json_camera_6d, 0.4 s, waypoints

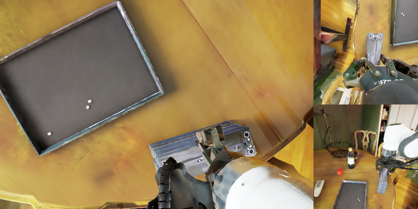R 86 90 601, -15 -9 98, -30 -94 -13, 53. Camera 681, 15 9 -98
{"arm": {"position": [0.086, 0.090, 0.601], "rotation": [-0.941, 0.316, -0.117, -0.301, -0.945, -0.131], "gripper": 0.053}}

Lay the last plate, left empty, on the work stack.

{"arm": {"position": [0.085, 0.091, 0.606], "rotation": [-0.941, 0.315, -0.121, -0.300, -0.945, -0.129], "gripper": 0.030}}
